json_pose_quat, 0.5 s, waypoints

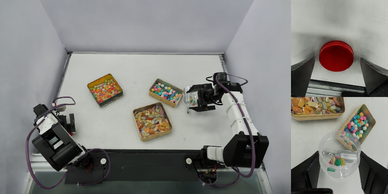R 274 -233 173, 35 31 -88, 90 14 40, 73. L 151 443 19, 28 6 -96, 22 -98 0, 86. Camera -175 10 943, 52 -1 -86, 0 -100 1
{"right": {"position": [0.274, -0.233, 0.173], "rotation": [0.039, 0.611, 0.754, 0.237], "gripper": 0.073}, "left": {"position": [0.151, 0.443, 0.019], "rotation": [0.016, -0.983, -0.110, -0.145], "gripper": 0.086}}

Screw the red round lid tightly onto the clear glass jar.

{"right": {"rotation": [0.039, 0.612, 0.753, 0.237], "gripper": 0.032}, "left": {"position": [0.155, 0.445, 0.017], "rotation": [0.018, -0.982, -0.114, -0.149], "gripper": 0.087}}
